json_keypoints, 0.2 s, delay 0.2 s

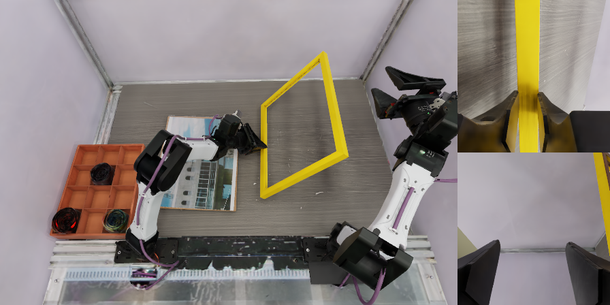R 331 -370 421, 99 12 1, 0 4 -100, 68. L 373 -89 45, 42 -73 -54, 3 -58 81, 20. Camera -172 15 954, 50 2 -87, -1 -100 -2
{"right": {"points": [212.1, -384.2, 420.4, 331.2, -372.0, 465.4, 331.4, -368.4, 377.1]}, "left": {"points": [322.6, -1.5, 109.2, 374.0, -100.8, 61.2, 372.7, -77.6, 28.6]}}

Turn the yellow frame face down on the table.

{"right": {"points": [234.3, -347.4, 409.4, 347.8, -318.1, 458.1, 350.5, -308.8, 375.7]}, "left": {"points": [337.6, 4.2, 123.5, 389.4, -101.3, 97.4, 389.2, -94.9, 78.5]}}
